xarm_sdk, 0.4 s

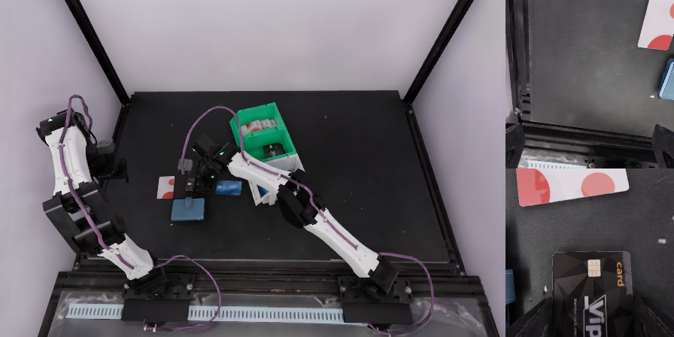R 340 231 14, 3 55 -84, 100 -7 -1, 53. L 251 444 186, -2 -1 -100, 17 -99 1, 87. Camera -170 11 970, 51 3 -86, 2 -100 -2
right.set_servo_cartesian([339.7, 231.0, 14.1, -179.5, -33.3, 85.8])
right.set_gripper_position(517)
left.set_servo_cartesian([251.2, 444.5, 186.2, 179.5, 1.3, 9.7])
left.set_gripper_position(847)

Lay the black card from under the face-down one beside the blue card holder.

right.set_servo_cartesian([337.1, 235.8, 12.0, -179.4, -34.5, 86.8])
right.set_gripper_position(506)
left.set_servo_cartesian([251.0, 444.2, 186.1, 179.5, 1.3, 9.7])
left.set_gripper_position(848)
